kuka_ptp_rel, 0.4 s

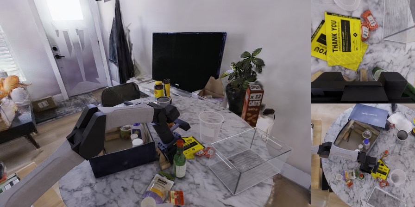R joints -11 158 141 -57 19 10, 522 -148 24, 19 -36 -91, -42 -87 26, 35. Camera 131 -427 554, 67 58 -45, 63 -78 -6

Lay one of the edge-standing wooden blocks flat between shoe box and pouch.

PTP_REL {A1 -0.05, A2 0.16, A3 0.45, A4 0.04, A5 -0.16, A6 -0.01}
GRIP(34.7)
